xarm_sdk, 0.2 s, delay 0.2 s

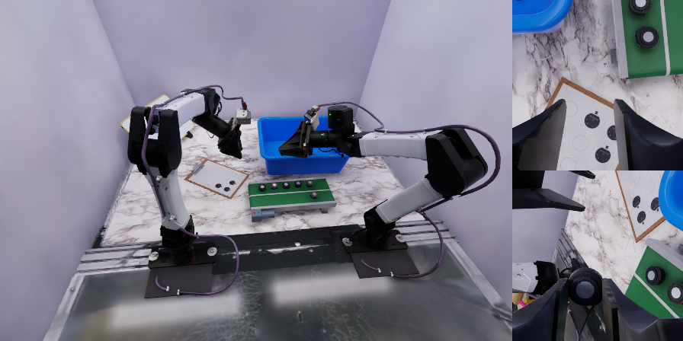R 252 -39 206, 39 89 -25, 33 -39 -86, 28. L 293 113 176, -5 -78 -62, -100 7 -1, 40. Camera -386 112 710, 73 -6 -68, -8 -100 0
right.set_servo_cartesian([252.5, -38.8, 206.3, -106.3, -26.7, -16.2])
right.set_gripper_position(267)
left.set_servo_cartesian([293.4, 112.6, 175.6, -179.5, -51.6, -94.6])
left.set_gripper_position(374)

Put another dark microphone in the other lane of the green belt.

right.set_servo_cartesian([224.3, -64.9, 161.8, -131.1, -35.5, 4.2])
right.set_gripper_position(142)
left.set_servo_cartesian([291.4, 148.2, 145.3, -178.9, -33.1, -96.3])
left.set_gripper_position(376)
